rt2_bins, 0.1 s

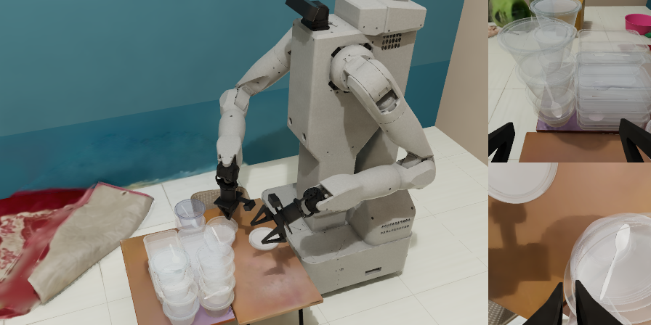R 427 58 127, -1 0 -100, 75 66 -1, 11. L 406 319 263, 93 3 -37, 2 -100 -1, 89. Camera 881 1503 1408, -28 -78 -56, -94 34 0

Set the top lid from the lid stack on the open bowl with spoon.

0 129 128 127 129 128 127 235 128 128 128 128 128 128 3
